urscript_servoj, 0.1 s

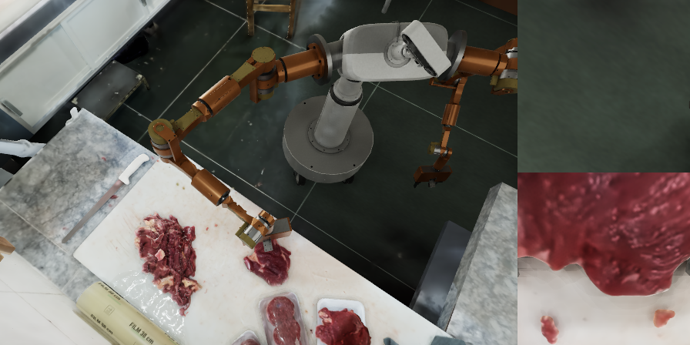R joints 48 29 -8 -91 94 87 38, 733 -429 13, 0 0 -100, 17 -99 0, 74. L joints 73 98 -94 -82 9 44 -16, 378 462 -520, 24 -1 -97, 0 -100 1, 84. Base. Head -47 40. Camera 948 -459 1141, -38 1 -93, 4 100 0
servoj([0.8388, 0.5064, -0.1331, -1.5963, 1.6457, 1.5205, 0.6673]) # right
rq_move(32) # right
servoj([1.2692, 1.7075, -1.6427, -1.4388, 0.1519, 0.7709, -0.2719]) # left
rq_move(0) # left
set_base([0.000, 0.000, 0.0000])
set_head([-0.8259, 0.6999])

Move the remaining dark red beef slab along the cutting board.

servoj([0.8572, 0.4842, -0.1483, -1.6127, 1.6495, 1.5228, 0.6584]) # right
rq_move(84) # right
set_base([0.000, 0.000, 0.0021])
set_head([-0.8244, 0.6990])
